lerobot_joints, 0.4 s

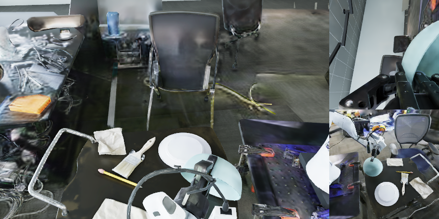R joints 95 88 -56 -111 10 84 27, 323 16 170, -40 -91 9, -9 -5 -99, 9. Camera 406 464 633, 7 -82 -57, -100 -8 0
{"j1.pos": 95.1, "j2.pos": 88.0, "j3.pos": -55.7, "j4.pos": -111.5, "j5.pos": 10.3, "j6.pos": 84.2, "j7.pos": 27.1, "grip.pos": 10}

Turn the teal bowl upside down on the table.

{"j1.pos": 83.2, "j2.pos": 95.2, "j3.pos": -50.9, "j4.pos": -92.5, "j5.pos": 2.0, "j6.pos": 67.8, "j7.pos": 33.4, "grip.pos": 0}
